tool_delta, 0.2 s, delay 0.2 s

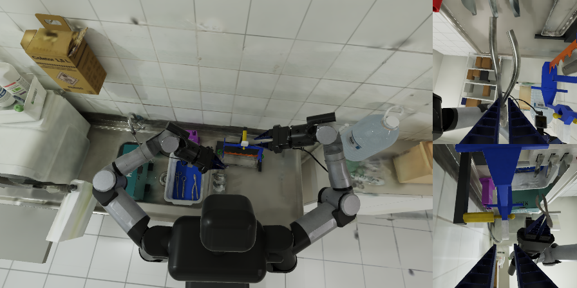R 182 874 354, -79 61 9, -11 0 -99, 25. L 35 947 261, 77 60 -23, 20 12 97, 12. Camera 1326, 1 93 37, 100 -1 0

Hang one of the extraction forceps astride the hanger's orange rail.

R500500500500500500501 L495507497498498495488
